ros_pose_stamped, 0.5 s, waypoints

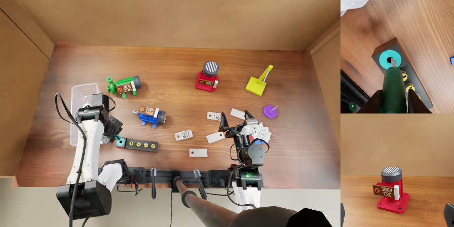R 242 -223 224, 99 15 3, 16 -99 -7, 95. L 158 279 143, 1 1 -100, 85 -53 0, 22. Camera -37 23 930, 36 2 -93, 4 -100 -1
right_pose: {position: {x: 0.2421, y: -0.2226, z: 0.2242}, orientation: {x: -0.696, y: -0.030, z: -0.713, w: 0.080}}
right_gripper: {position: 0.0946}
left_pose: {position: {x: 0.1576, y: 0.2791, z: 0.1426}, orientation: {x: -0.873, y: -0.487, z: -0.006, w: 0.003}}
left_gripper: {position: 0.0217}

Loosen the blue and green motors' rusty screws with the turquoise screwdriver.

right_pose: {position: {x: 0.2421, y: -0.2228, z: 0.2244}, orientation: {x: -0.696, y: -0.029, z: -0.713, w: 0.080}}
left_pose: {position: {x: 0.1515, y: 0.2794, z: 0.1401}, orientation: {x: -0.864, y: -0.503, z: 0.000, w: 0.007}}
left_gripper: {position: 0.0000}
